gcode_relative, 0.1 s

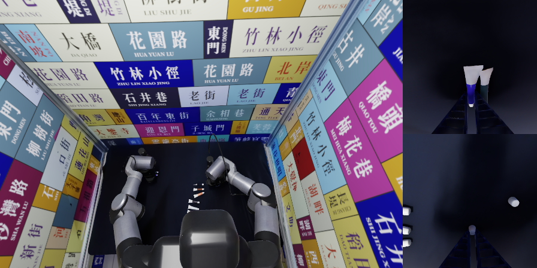R 405 -108 13, 0 0 -100, 26 -96 0, 9. L 489 296 13, 7 1 -100, 99 12 7, 12. Camera 45 -12 1314, 49 -1 -87, -3 -100 -1

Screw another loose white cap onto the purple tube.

T1 G91 G1 X-1.2 Y2.4 Z11.1 A0.0 B0.0 C0.0 S2.8
T2 G91 G1 X-2.0 Y-4.0 Z12.9 A-0.1 B0.1 C0.2 S8.4
